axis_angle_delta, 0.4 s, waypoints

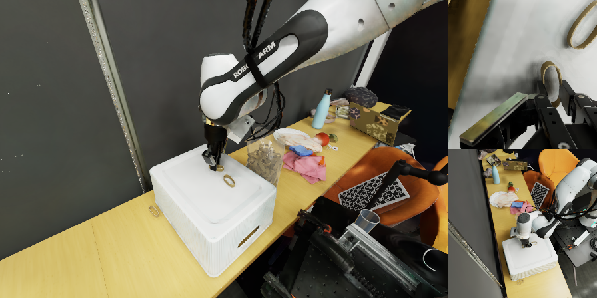R 647 24 177, 0 4 -100, -31 95 4, 21. Camera 302 377 586, 54 -62 -57, -75 -66 2

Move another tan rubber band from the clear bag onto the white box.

position: 0.8 0.2 -0.3; rotation: 0.13 -0.99 0.00 1.2; gripper: 4.2
